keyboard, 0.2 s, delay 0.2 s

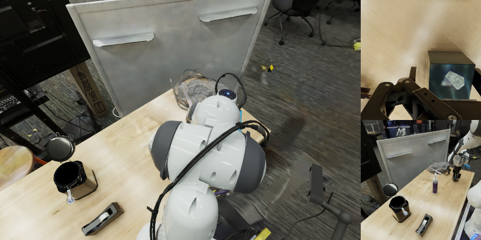R 173 919 490, -1 100 0, -22 0 -98, 73. Camera 946, 0 84 54, 100 0 0

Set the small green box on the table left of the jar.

> x59
